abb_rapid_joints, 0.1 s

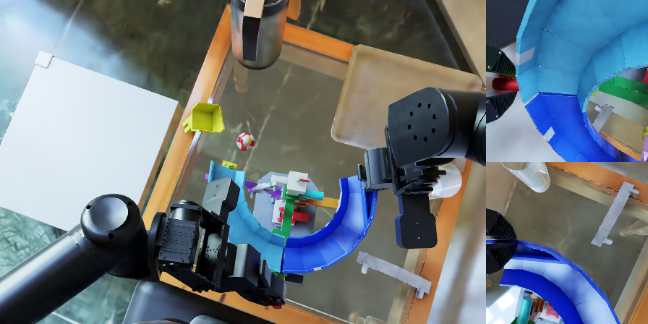R joints -87 -19 139 -77 42 -31 26, 374 -157 180, -3 -2 -100, -39 92 -1, 4. L joints 10 22 -31 -98 116 48 54, 139 -49 188, -18 -67 -72, 37 -73 58, 15. Camera 172 16 1086, 18 6 -98, 31 -95 0
T_ROB_R: MoveAbsJ [-87.5,-18.8,139.0,-76.9,41.8,-31.4,26.0], vmax, fine, tool0;
T_ROB_R: g_MoveTo 3.5;
T_ROB_L: MoveAbsJ [10.0,21.8,-31.4,-98.3,116.5,48.5,53.6], vmax, fine, tool0;
T_ROB_L: g_MoveTo 14.6;

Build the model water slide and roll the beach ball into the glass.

T_ROB_R: g_MoveTo 0.0;
T_ROB_L: MoveAbsJ [9.3,21.8,-31.3,-97.5,116.8,48.8,53.6], vmax, fine, tool0;
T_ROB_L: g_MoveTo 0.0;
